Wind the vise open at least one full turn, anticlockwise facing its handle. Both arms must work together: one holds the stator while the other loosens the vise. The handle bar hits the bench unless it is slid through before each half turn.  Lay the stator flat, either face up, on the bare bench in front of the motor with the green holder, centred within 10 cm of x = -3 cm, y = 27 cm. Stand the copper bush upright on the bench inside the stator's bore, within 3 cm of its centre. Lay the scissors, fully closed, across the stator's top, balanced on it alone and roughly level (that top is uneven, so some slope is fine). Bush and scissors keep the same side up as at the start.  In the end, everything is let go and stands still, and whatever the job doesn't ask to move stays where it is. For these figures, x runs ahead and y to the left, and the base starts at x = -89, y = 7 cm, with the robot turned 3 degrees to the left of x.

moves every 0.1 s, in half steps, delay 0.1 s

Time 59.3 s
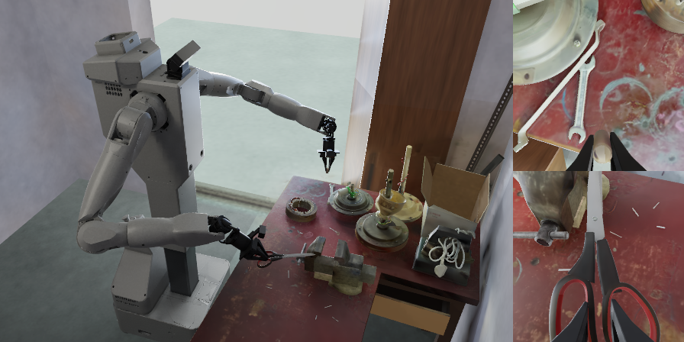C534 R511805554577563496495500400018e361771546 L587811704497592462400500509013e497747782 E500542

R509480529497472499490e513446448 L448500462500520500490e490512503
R507484523497476499490e512450454 L456500468501516502490e492512501
R510480511496476499490 L456506462501518502490
R514478517495472497490 L452506455500522500490
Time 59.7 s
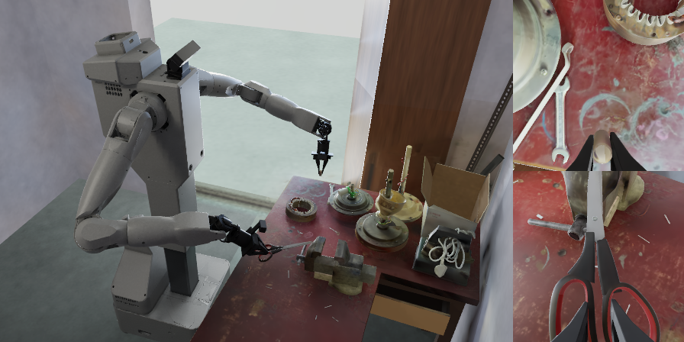C534 R512802560577563510513500401018e363763539 L579812699492593464402499519013e496748782 E500542

R511484520497478499490 L458500455498518501490
R509486516497478499490 L459500446498518501490
R512488524497472499490 L456504443500522500490
R514488517497476499490 L464506453500518500490
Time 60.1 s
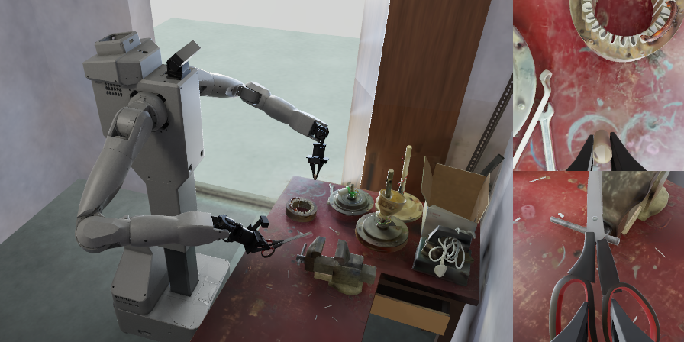C534 R513802566573564522529500404018e366759535 L572812692488593464405500531013e496749781 E500542

R516486512497478499490 L465502444498520501490
R517488520497472499490 L466504440500522500490
R516488516497478499490 L475500449500518500490
R517488513497478499490 L466502441498520501490
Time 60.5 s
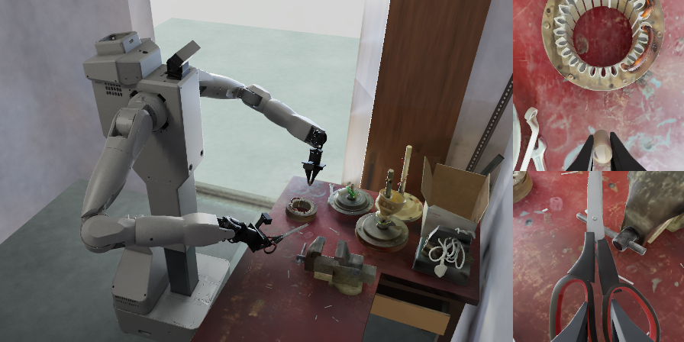C534 R514803571567566535547500412018e371756533 L565814682483593467410499543013e498751777 E500542

R515492520497472499490 L463504438498522501490
R516488516497478499490 L471502448500518500490
R518486515497478499490 L469502443500520500490
R516490518499476498490 L470502447499520498490e507518464
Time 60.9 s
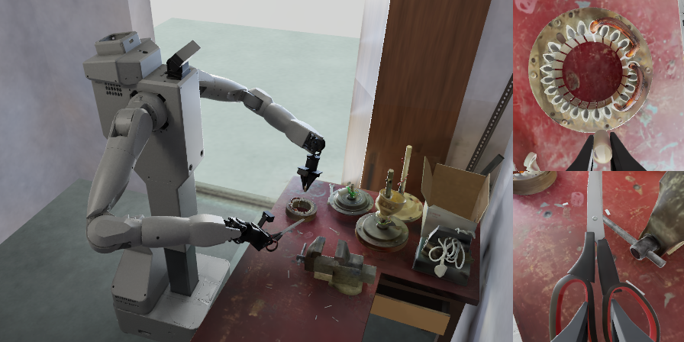C534 R515803575558568546562499422018e378756531 L558816671478593470417499556013e500754770 E500542

R519490519499478498490 L473502448497518499490e505518465
R514490512499488498490 L479502462498510501490
R511490509499490498490 L481504475501508502490
R506496511499488498490 L482504476501510502490
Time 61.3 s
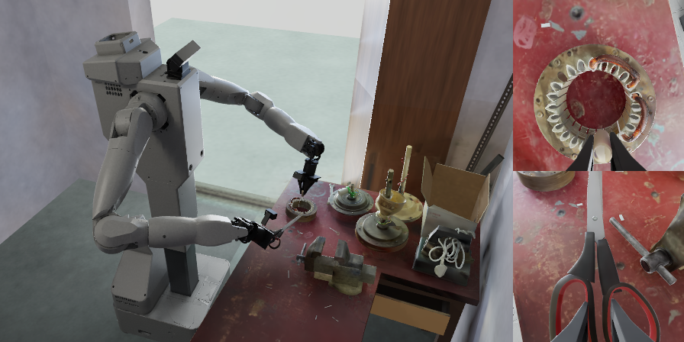C534 R517803577552568551570500429018e382756531 L555815664477593471422500562013e502756766 E500542

R509494508499488498490 L486502475500510500490
R507494510501490497490 L488502475500508500490
R507494508501492497490 L489500478500506500490
R507494508499492498490 L493500483500506500490
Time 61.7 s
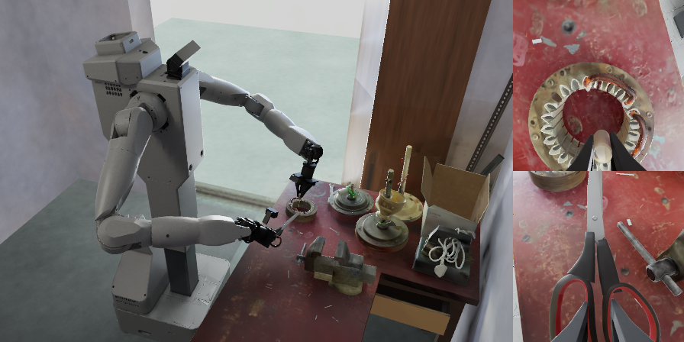C534 R518803579548568555575499434018e385756531 L551816660474593472426499567013e502757763 E500542

R504496507500492500490 L493500485
R507494508499492498490 L491500484500506500490
R506494506499494498490 L491500484
R505494503 L494500489
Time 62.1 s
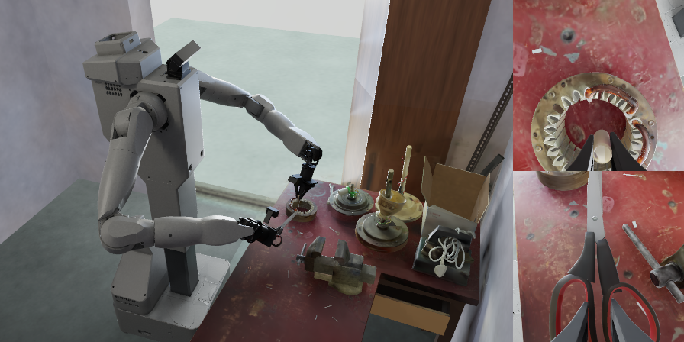C534 R518803580545569556578499438018e387757531 L550817658474593473428499569013e503757761 E500542

R503494501 L498500494
R501496502
R501496502
R501496502
R500496500
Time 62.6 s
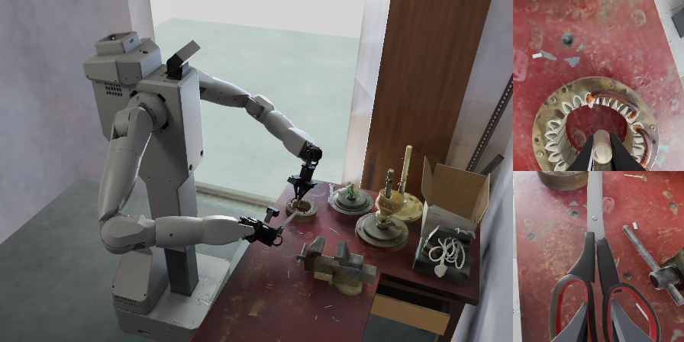C534 R519803580545569556579499438018e387757531 L549817657473593473428500570013e503757761 E500542

hold
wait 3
L506522498
L511546496
L509560495
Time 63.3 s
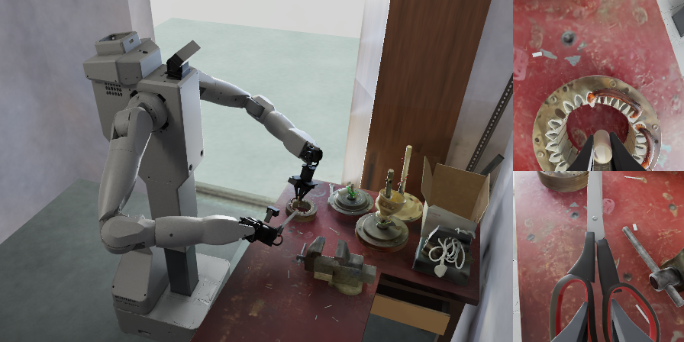C534 R519803581545569557579499438018e387757531 L552820657474593473428500570013e503758759 E500542

L502558493
L494538496
L495532497
L498532501
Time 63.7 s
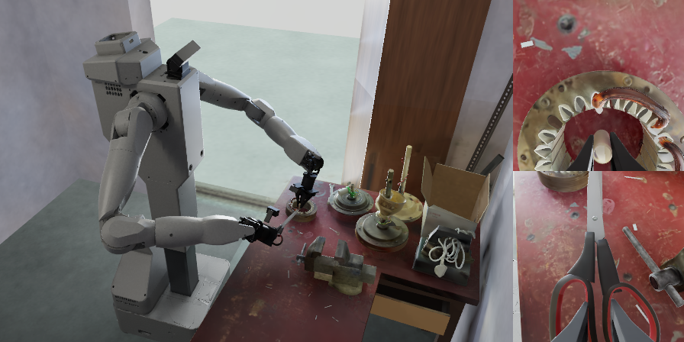C534 R519803581545569557579499438018e387757531 L551828656473593474428499570013e502761756 E500542

L499532498
L499524498
L496522499
L496520499
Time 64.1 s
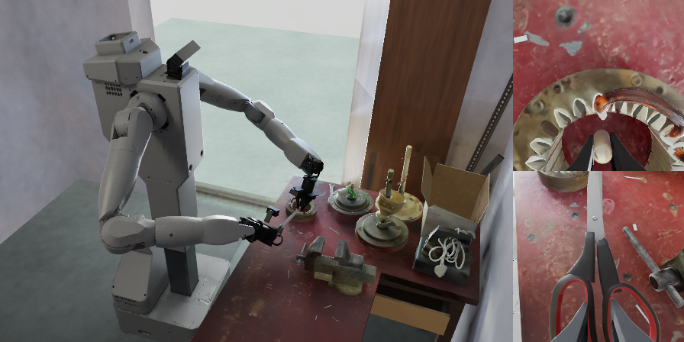C534 R519803581545569557579499438018e387757531 L552832656474593474428499570013e502762755 E500542

L497518499
L498514501
L497514499
L497516499
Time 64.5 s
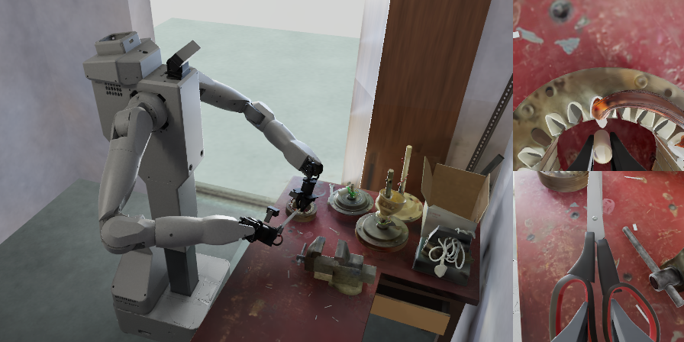C534 R519803581545569557579499438018e387757531 L552835656474593474428499570013e501763754 E500542

L497514499
L496508499
L497504499
hold
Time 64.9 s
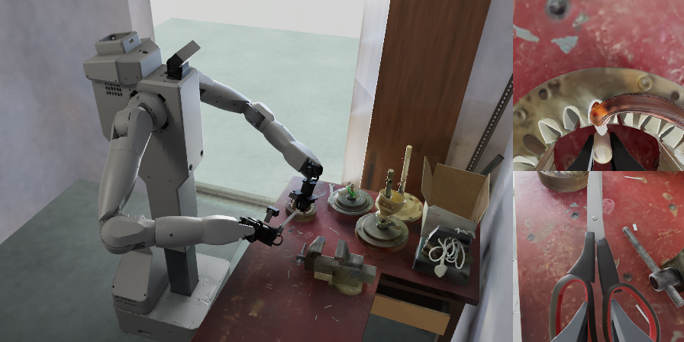C534 R519803581545569557579499438018e387757531 L552837656473593474428499570013e501764754 E500542

hold
L500500500498502501514
L500498500500502500513
L500500500500500500512
hold
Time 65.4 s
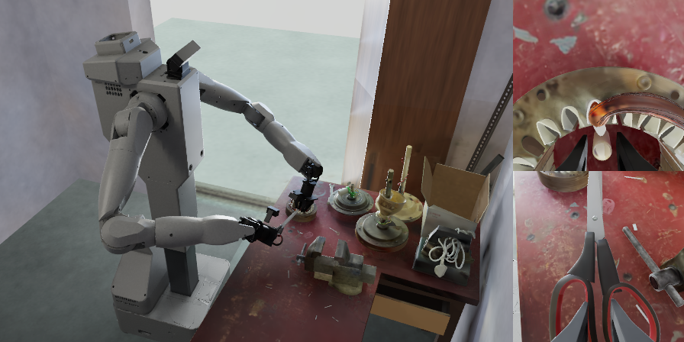C534 R519803581545569557579499438018e387757531 L552837656473593473429500570023e501764754 E500542

L500484500
L500470500
L501458502
L503452501
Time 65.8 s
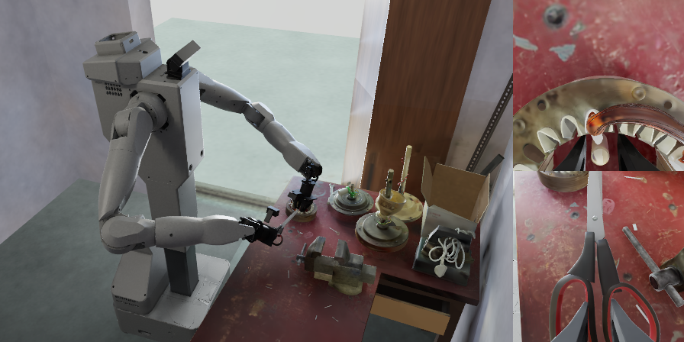C534 R519803581545569557579499438018e387757531 L550835655472592474429499571024e501763754 E500542

L511436507
L511424507
L508436506
R519504525500490500490 L507440515499496498500
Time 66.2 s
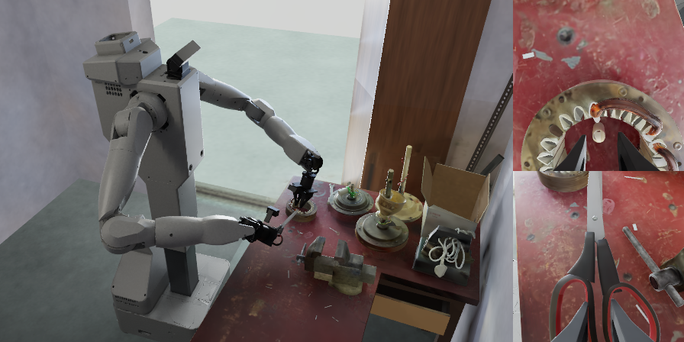C534 R519803581545569557579499438018e389758532 L551822655473592473429500571024e503759758 E500542

R535506550498482501490 L504442524498494501500
R549500562497480499490 L502442531
R554492569499480498490 L504456551496490501500
R553494565497478499490 L501468567494484502500
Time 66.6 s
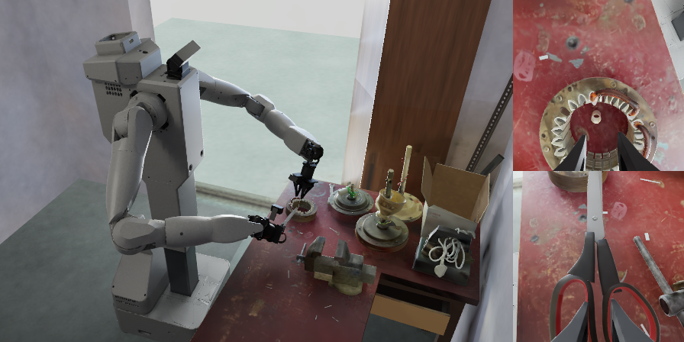C534 R523805589537571560585500448018e397760535 L550813658473592471427500569024e503756763 E500542

R551498559495480497490 L501472573494482502500
R551496561497480499490 L496488585497482505500
R548498564497480499490 L493492582496482506500
R547498562497480499490 L492492578496484506500
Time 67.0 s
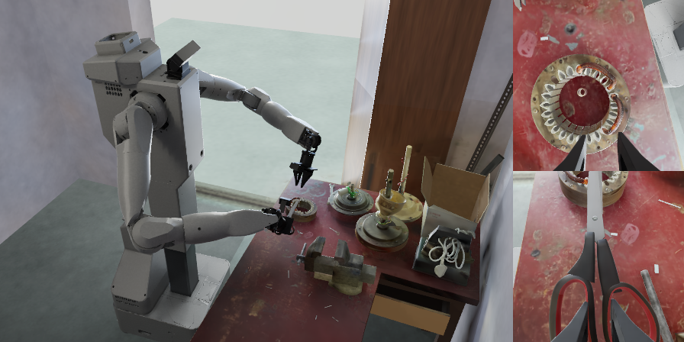C534 R533807602527573563593499462018e413764541 L550807671475589462419502559024e497752777 E500542

R547500562497482499490 L496488579495482504500
R547502562498482501490 L497486581493482504500
R544502559497484499490 L494486580495482504500
R541502562497484499490e561514545 L495490582496482506500
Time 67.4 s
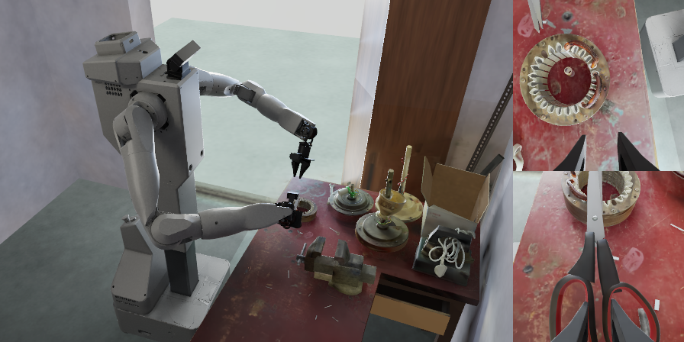C534 R541809613518574564597499474018e426766548 L550803685477586454413503548024e490748790 E500542

R539506561498484501490e560514548 L492488580496482506500
R535508564500486500490 L494488578495484504500
R537508562500488500490 L494488580495484504500
R534512560498488501490 L493486582495482504500
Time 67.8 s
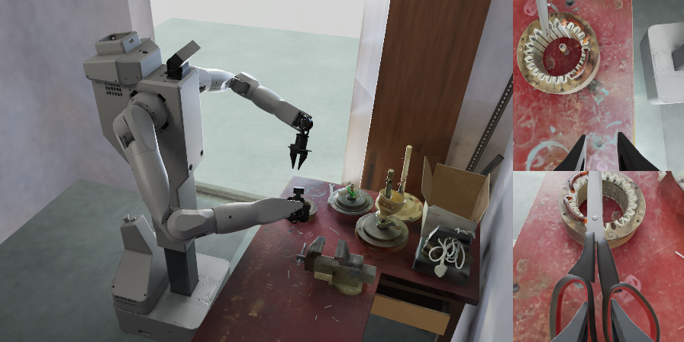C534 R547811624512575565599499484018e437768556 L549800698480583447407502537024e482741801 E500542

R532510555498488501490 L494488578495484504500
R534508560497486499490 L493486582495484504500
R534508559498488501490 L495486577495484504500
R532506553500490500490 L494488571497486505500
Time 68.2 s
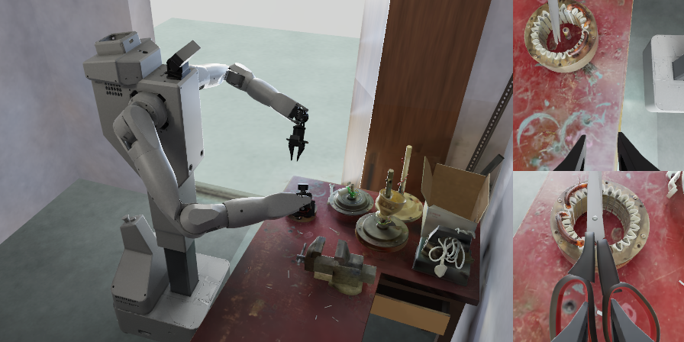C534 R552814632506576564600499491018e445768563 L548797710484580442404501528024e475734809 E500542

R521500539500492500490 L496492552499490503500
R516504531498494501490 L497496524
R515506527498494501490 L498498507
R516506524499494498490
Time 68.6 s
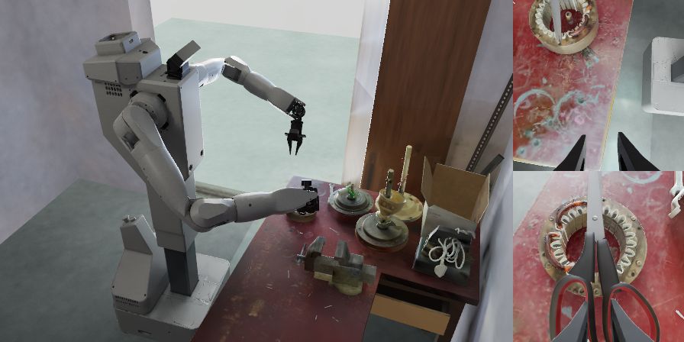C534 R556816640502577564600499497018e453767570 L547796720487579440402499521024e470727815 E500542

R512502525
R509500522500496500490
R508502518
R510500518498496501490
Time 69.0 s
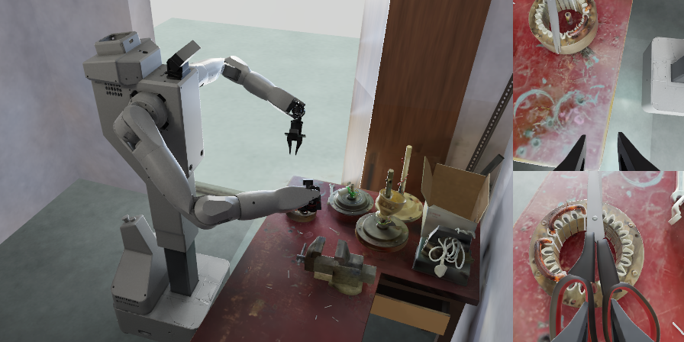C534 R558817644501577564600499500018e456767574 L547796719487579440402500521024e470727815 E500542

R509502516
R509500516500496500490
R506500513
R502498508
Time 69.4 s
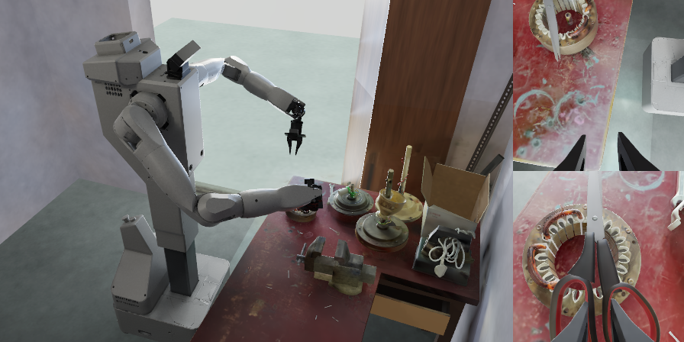C534 R560817646499577564600499502018e458766576 L547796719487579440402500521024e470727815 E500542

R499498504
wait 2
R497516505496500501490
R495530506494500500490
R496526508
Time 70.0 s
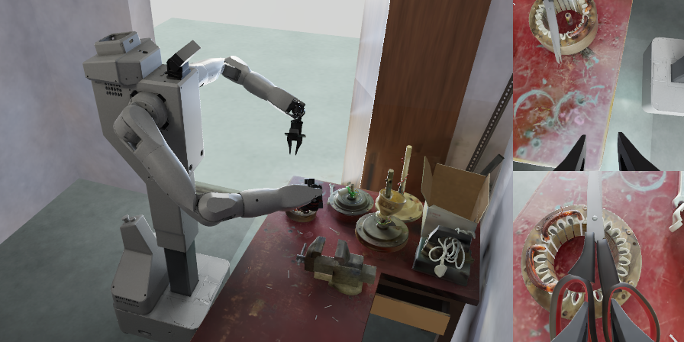C534 R559819646499578563600499503018e458766577 L547796719487579440402500521024e470727815 E500542

R496524508
R496524508498500501490
R495524506
R495520506496500501490
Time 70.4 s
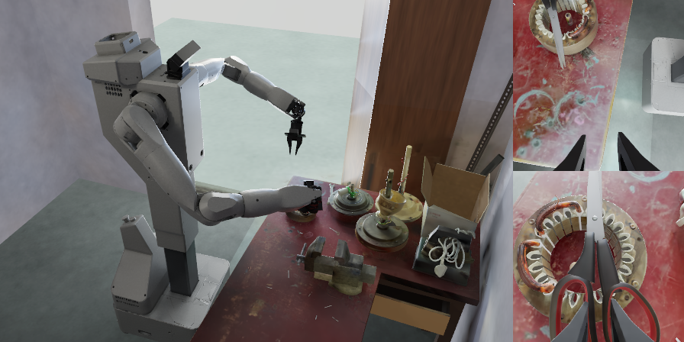C534 R559822647499579561600499503018e458767578 L547796719487579440402500521024e470727815 E500542

R496520508
R497518505
R499512504
R497514503
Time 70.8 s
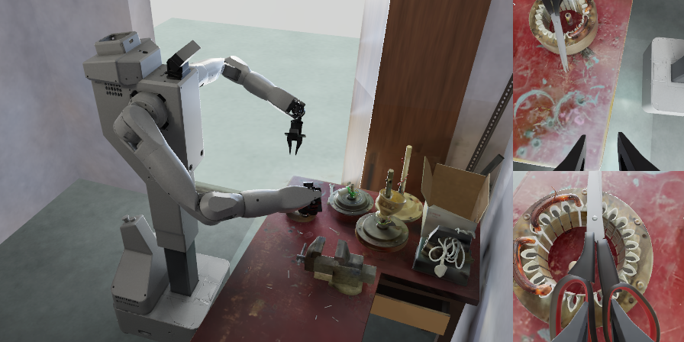C534 R559825647499580560600500503018e458767579 L547796719487579440402500521024e470727815 E500542

R499518503
R497516505
R497510505
R497510503
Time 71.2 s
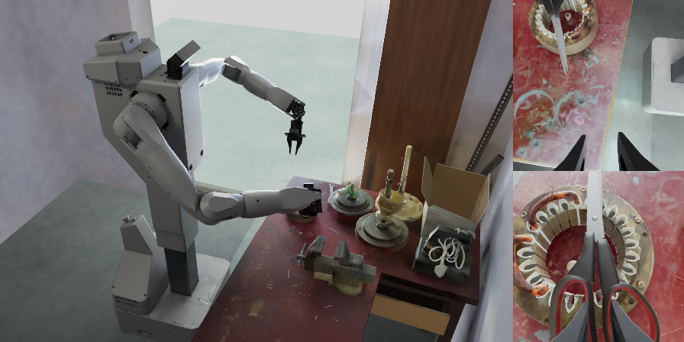C534 R559826647499580560600499503018e458768579 L547796719487579440402500521024e470727815 E500542

R495510504
R496508501
R496508501
R496508501
R496508501
R496506501
R496502501500500500514
R496498499500500500511
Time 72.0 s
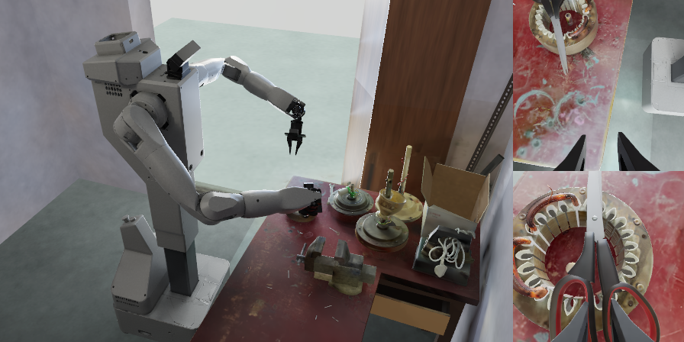C534 R560826648499580560600499503018e458768580 L547796719487579440402500521024e470727815 E500542

R496498499500500500508
R497498499
R496486499
R496474499
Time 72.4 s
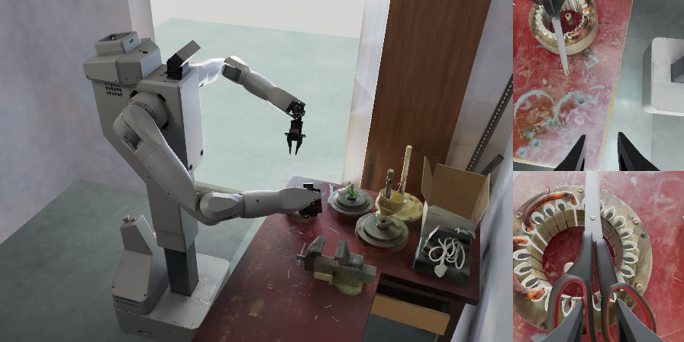C534 R560826648500580560600498502027e458768579 L547796719487579440402500521024e470727815 E500542

R497460497
R504448492
R503430482
R507410475502502499500
